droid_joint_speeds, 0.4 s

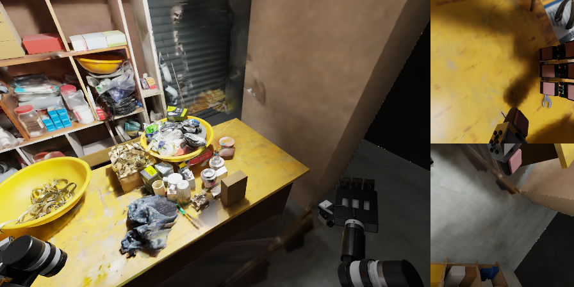R joints 97 -89 -99 -108 -61 48 32, 517 -474 145, 76 18 -62, 19 -98 -6, 117, tips -37 85 167, 69 210 227, 67 239 202, 64 257 170. L joints 68 67 108 84 55 -108 100, 398 710 28, 74 46 -50, 66 -63 40, 73, tips -25 -98 157, -8 -170 179, -14 -191 153, -17 -214 128. Torso joints 80. Base. Camera 112 -4 816, 78 -2 -62, -3 -100 0

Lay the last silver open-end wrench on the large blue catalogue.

[0.00, 0.00, 0.00, 0.00, 0.00, 0.00, 0.00, 0.00, 0.000, 0.000, 0.000, 0.000, 0.000, 0.000, 0.000, 0.000, 0.000, 0.000, 0.000, 0.000, 0.08, -0.10, -0.04, 0.07, -0.08, 0.08, -0.01, 0.40, 0.000, 0.000, 0.000, 0.000, 0.000, 0.000, 0.000, 0.002, -0.002, 0.000, 0.000, 0.000, 0.000, 0.000, 0.000, 0.000]
